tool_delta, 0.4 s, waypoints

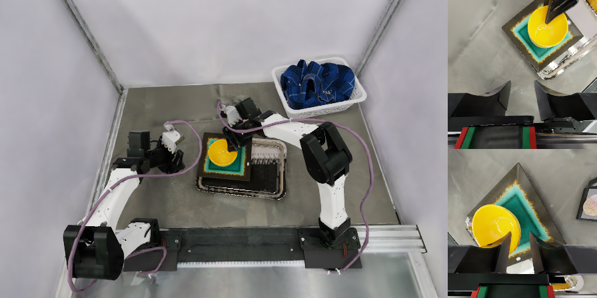R -10 880 526, -58 79 22, 62 26 74, 41. L -215 818 430, 53 66 53, 72 -2 -70, 57. Camera 938, -5 86 50, 100 5 0

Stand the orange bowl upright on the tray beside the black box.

R499500500500500500459 L500500500500500500501
